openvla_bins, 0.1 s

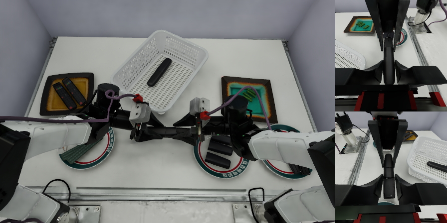R 27 61 639, -98 2 20, 8 -88 47, 36. L -25 60 645, 97 18 19, -8 88 -47, 35. Camera 707, 1 -47 -88

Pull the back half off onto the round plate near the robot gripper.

128 128 128 128 128 128 107 128 128 128 128 128 128 0
